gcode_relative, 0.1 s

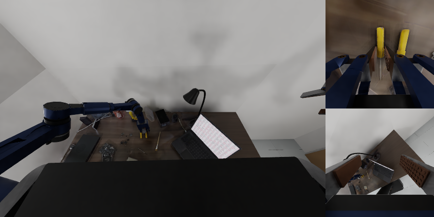R 254 -513 564, 54 12 -83, -54 -71 -45, 75. L 424 177 19, 0 1 -100, -15 99 1, 16. Base. Camera 21 2 861, 62 2 -78, -2 -100 -4

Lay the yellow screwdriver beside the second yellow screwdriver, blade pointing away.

T2 G91 G1 X0.0 Y0.0 Z0.0 A0.0 B0.0 C0.0 S30.8
